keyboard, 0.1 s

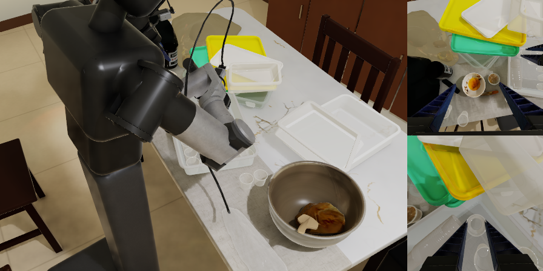R 53 927 1107, 26 76 59, 92 0 -40, 41. L -150 802 1280, 54 82 19, 35 -1 -94, 103. Camera 978, 0 70 72, 100 1 0

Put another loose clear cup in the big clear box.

R> f1 x2
